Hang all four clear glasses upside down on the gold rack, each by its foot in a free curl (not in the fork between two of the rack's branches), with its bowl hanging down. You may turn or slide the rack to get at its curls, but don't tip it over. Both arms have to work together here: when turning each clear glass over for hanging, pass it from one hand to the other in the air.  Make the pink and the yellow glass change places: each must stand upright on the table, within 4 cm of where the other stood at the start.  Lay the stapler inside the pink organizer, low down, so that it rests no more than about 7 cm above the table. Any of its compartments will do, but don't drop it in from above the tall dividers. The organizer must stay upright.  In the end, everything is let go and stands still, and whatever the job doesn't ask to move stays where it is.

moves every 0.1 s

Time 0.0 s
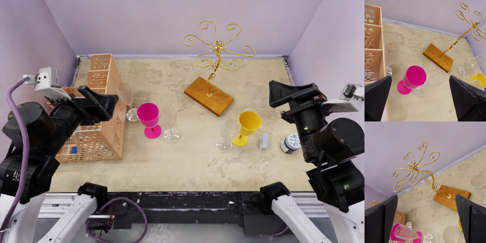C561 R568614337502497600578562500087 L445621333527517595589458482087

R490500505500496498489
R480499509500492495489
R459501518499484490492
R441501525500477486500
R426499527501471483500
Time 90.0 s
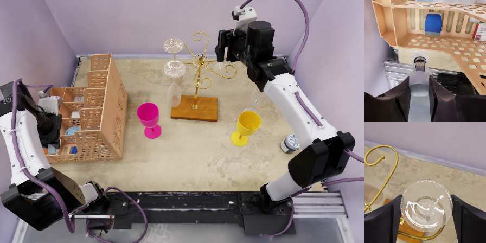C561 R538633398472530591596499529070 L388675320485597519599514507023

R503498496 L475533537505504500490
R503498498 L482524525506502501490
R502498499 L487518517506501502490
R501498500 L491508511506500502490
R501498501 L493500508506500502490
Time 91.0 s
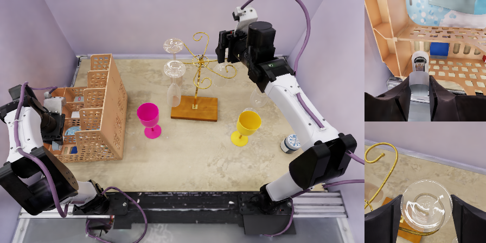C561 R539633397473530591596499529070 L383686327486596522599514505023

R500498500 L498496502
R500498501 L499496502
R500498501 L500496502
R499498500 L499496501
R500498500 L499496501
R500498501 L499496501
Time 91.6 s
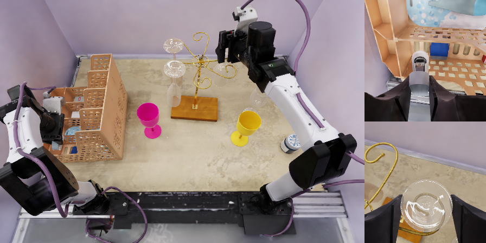C561 R539633397473530591596499529070 L383685327486596523599513505023

R500498501 L499497501
R500498500 L499497501
L499498501
R500498500 L499498501
R499498500 L499498501
L499498501
R500498500 L499498501
L499498501
hold
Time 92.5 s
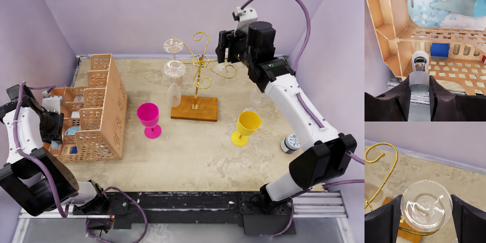C561 R539633397473530591596499529070 L383685328485596524599514505023

hold
hold
hold
R500498500501500500519 L498505498
R500499500501500500519 L495509498
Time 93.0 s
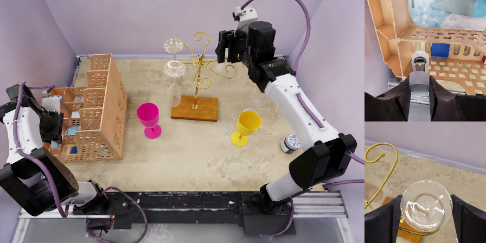C561 R539632397473530591596499529078 L382685328485596524599514506023

R500499500501500500517 L495512498
R500503500 L497516498
R500500501498500499500 L500520498
R500496501497500499500 L503523497
R502487500496500499500 L503523497498500499490
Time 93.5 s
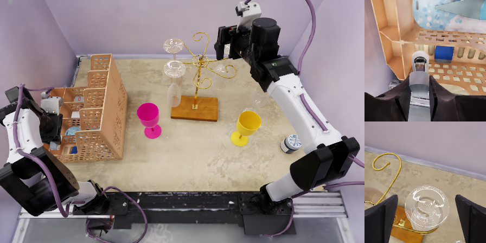C561 R539625397472524593596499529087 L381687328484595525599515506023

R504488499494500498500 L502523498
R518501491489502498500 L502526498
R531516485484504497500 L502528498
R545535477479506497500 L502535498
R552538468478507498500 L502540497
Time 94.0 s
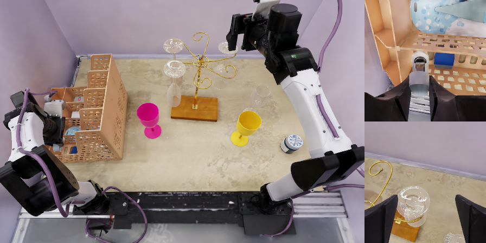C561 R550616393479527594598500522087 L381692328483595526599516506023

R553542461479507499500 L502543497
R552552459478508499500 L502543497
R546577464473508499500 L501537498
R540594471469508499500 L500533499
R531604475468507499500 L500529498
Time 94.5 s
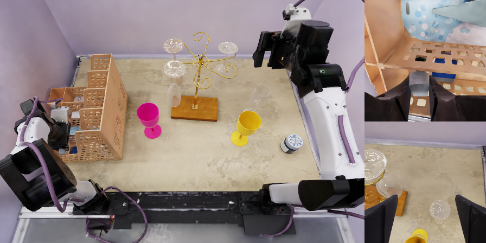C561 R571628380493543590600501507087 L381703328484595526599515506023

R526605476469507498500 L501528496
R521593476473506498500 L503523494
R519579476477506498500 L503519494497500498490
R517563478481505498500 L503515494497500498490
R516555479484504498500 L504515494497500498490
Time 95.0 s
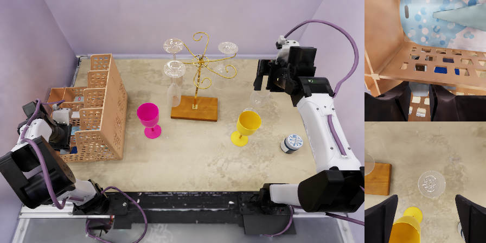C561 R579655373500564577600501499087 L380706329483595526599516507023

R511544482486503499500 L504514494497500498490
R509538485488502499500 L504514494497500498490
R505528489491501499500 L504512494497500498490
R504525490492501499500 L504509495
R503522491492500499500 L502504497
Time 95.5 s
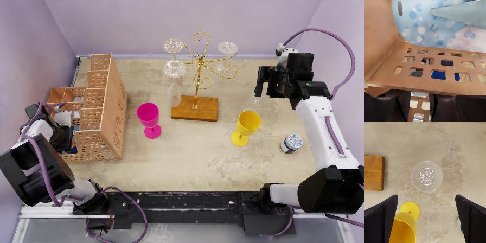C561 R581660370502568574600500497087 L381709327485596524599514506023

R503520492493500499500 L501502498
R502521493493500500500 L501502498
R502521493493500500500 L501501498
R502519493493500500500
R502514495495500500500
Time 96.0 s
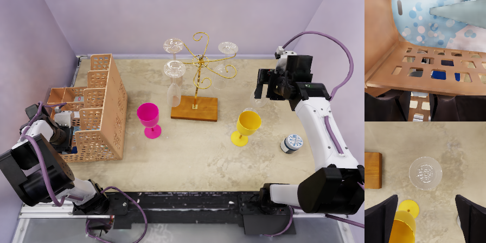C561 R581663369503570572600500497087 L381709327485596524599514506023

R501509497496500500500
R500509497496500500500
R499507498497499500500
R499506499
R499504499
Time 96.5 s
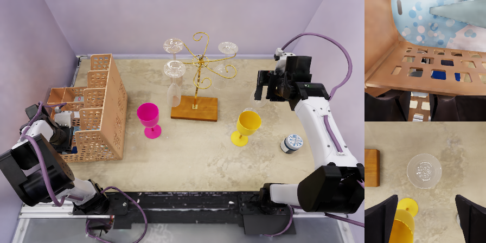C561 R581665369503571570600499497087 L381709327485596524599514506023

R499502500
hold
hold
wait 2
R498505505 L501500500500500500514
R497511510 L501500500500500500509
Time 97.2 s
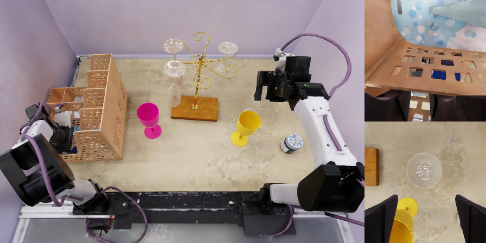C561 R581666369503572569600499497087 L381709327484596524599514506028

R497519515 L501501499500500500508
R497521520 L502500499
R498521524504501500500 L501492501
R498518526506501500500 L501485501
R498518528507501500500 L502478501500500499500
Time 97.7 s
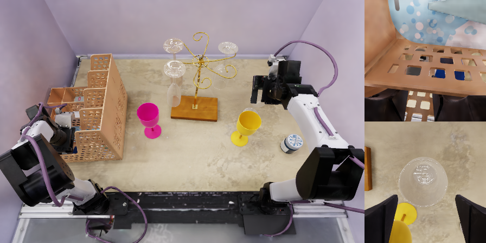C561 R582678373503576565600499497087 L382709326485596522599514506032

R498517528507501500500 L503472501
R498515527506500500500 L501461504
R498512524506500500500 L501454505
R497504519506500500500 L502447504
R497498514506501500500 L503445503
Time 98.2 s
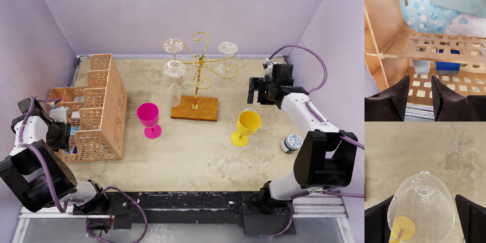C561 R582687378503575566600499497087 L381698326485596522599514506032

R497493511506500500500 L506442503502499499500
R497492509505500500500 L508441503503497499500
R497494507504500500500 L509434508509492497540
R497494506504501500500 L510427512514487495540
R497495506503501500464 L513418517521482492540
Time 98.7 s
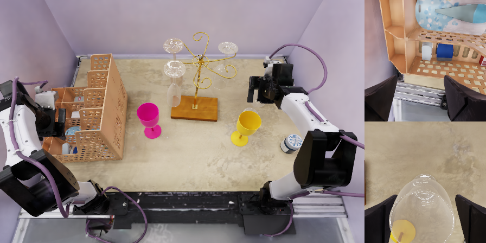C561 R582686380503573568600499497082 L381677330483594530598513513073

R497496504503500500464 L518413520526478490516
R498498501501501501474 L529413520529477487512
R500499500500501501483 L538414519531477484500
R499486500500501502483 L551422519530480482500
R499474500500501503483 L560428520529483480500
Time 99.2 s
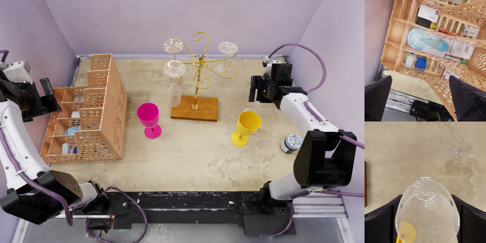C561 R581685380503573568600499497069 L390648339483581556593494537086

R502448500504503510490 L572436522528487477500
R506425502509505516490 L577440521528488475500
R510409497514507523490 L581446521528489472500
R515400490517509527490 L582446522529489471500
R512398482518509530490 L579449522529489469500
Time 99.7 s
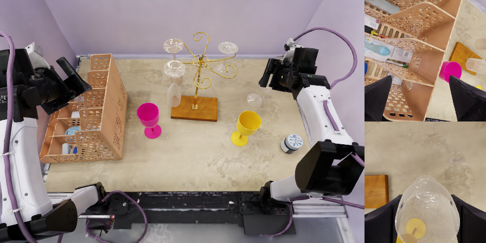C561 R587661382498564577598518487069 L423631345501565576584458534086

R506400479519507532490 L577454522527489467500
R500403477518505533490 L572456523526489465500
R497405474518504533490 L570452524526489463500
R491404472519503534490 L566448522526488461500
R486403470520502534490 L564444519526489459500
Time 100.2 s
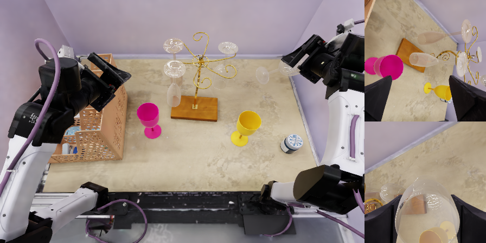C561 R592630376491542590583554483069 L456625348521544587563425522086

R475406468519499535490 L560443512524489458500
R466408468519497535490 L556442506522490457500
R451421470516493536490 L547444500519490458500
R442430473514490536490 L538447496517491460500
R430446475510487535490 L526453495513491464500
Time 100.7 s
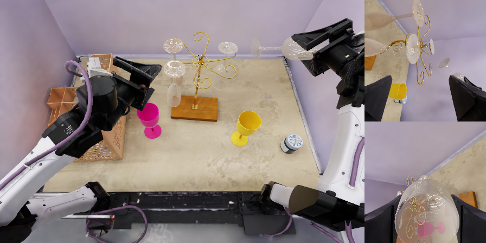C561 R580604368479519596554584495069 L481616346532519593530405509086

R419462477507483535490 L519458494511492468500
R416483477502482533490 L510463496508493474500
R420493479499483531490 L505469498507494479500
R431497480498487526490 L501475500505495484500
R440497481499489523490 L501480500504496487500
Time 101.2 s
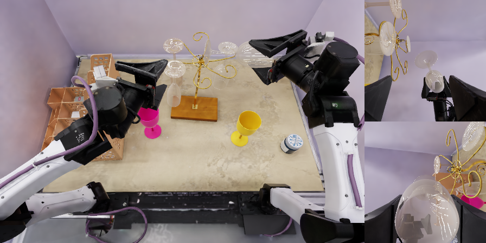C561 R545606360450512586521598499069 L486610344532506595508400504086

R454495481500493520490 L500484500503497490500
R463493482501495517490 L499486500502498492500
R475488485503497514490 L499488501502498494500
R483485488504498511490 L499489500502498495500
R491483491505500509490 L499489500502498495500
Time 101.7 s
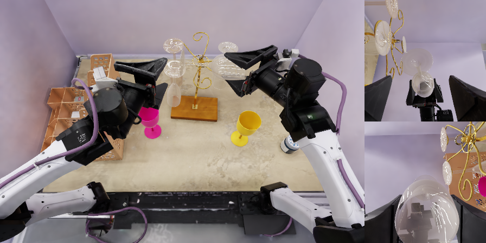C561 R530611355441509580506600494069 L487608344530504595504400503086

R494484492505500507490 L499490500502499496500
R498483493505500505490 L499492500501499497500
R500483494505500504490 L499494500
R502483495505501503490 L500496500
R502483495506500503490 L500496499
